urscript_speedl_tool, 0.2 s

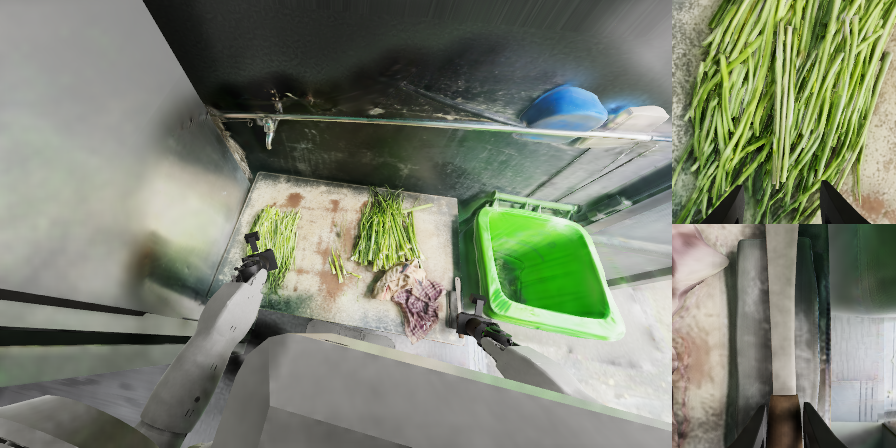R 454 900 53, 8 93 37, 98 0 -20, 19. L -262 793 247, -15 85 50, 96 0 29, 39. Base. Head 13 66. Camera 943, 0 90 43, 100 0 0

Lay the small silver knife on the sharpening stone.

speedl(in_tool([0.011, -0.002, 0.000, 0.00, 0.01, 0.00]), a=5) # right
rq_move(236) # right
speedl(in_tool([0.000, 0.000, 0.000, 0.00, 0.00, 0.00]), a=5) # left
rq_move(142) # left
set_base([0.000, 0.000, 0.00])
set_head([0.00, 0.00])
